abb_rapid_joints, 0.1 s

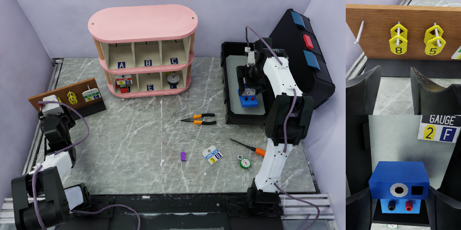R joints -4 117 104 -60 -2 -6, 438 -326 126, 32 2 -95, 4 -100 0, 62. L joints 17 67 15 38 -7 -1, 329 425 132, 90 40 -19, 41 -91 0, 39. Camera -185 13 961, 52 -3 -85, -2 -100 2
T_ROB_R: MoveAbsJ [-3.7,116.9,104.4,-60.5,-1.8,-5.6], vmax, fine, tool0;
T_ROB_R: g_MoveTo 62.4;
T_ROB_L: MoveAbsJ [16.6,67.0,14.9,38.4,-7.4,-1.1], vmax, fine, tool0;
T_ROB_L: g_MoveTo 39.3;

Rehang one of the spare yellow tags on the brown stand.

T_ROB_R: MoveAbsJ [-3.6,117.1,113.1,-67.9,-1.7,-4.9], vmax, fine, tool0;
T_ROB_R: g_MoveTo 21.5;
T_ROB_L: g_MoveTo 40.2;
